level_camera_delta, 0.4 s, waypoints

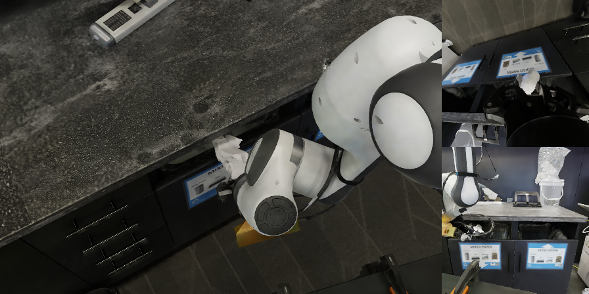R 49 959 406, -11 84 53, -97 3 -25, 46. Camera 865, 0 89 46, 100 0 0

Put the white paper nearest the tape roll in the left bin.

R433541607541502510460
